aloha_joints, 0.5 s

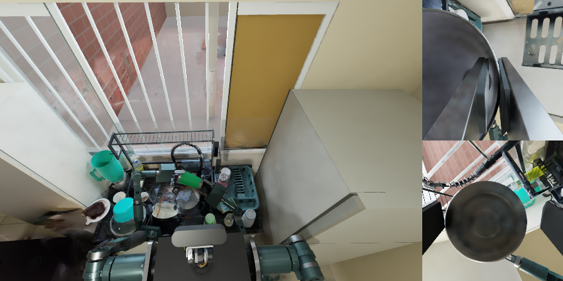R joints -107 103 80 -99 90 46 22, 461 -3 445, 60 79 12, -41 43 -80, 80. L joints -112 -103 97 -113 -49 96 -43, 515 126 540, 23 -89 -40, 3 -41 91, 6. Camera -73 -21 1544, 65 -4 -76, -6 -100 1
[-1.952, -1.793, 1.694, -1.973, -0.853, 1.684, -0.757, 0.08, -1.860, 1.795, 1.395, -1.722, 1.568, 0.811, 0.379, 1.00]

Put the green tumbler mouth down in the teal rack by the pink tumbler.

[-1.923, -1.690, 1.806, -1.987, -0.890, 1.573, -0.817, 0.00, -1.799, 1.710, 1.289, -1.699, 1.621, 0.692, 0.396, 0.92]
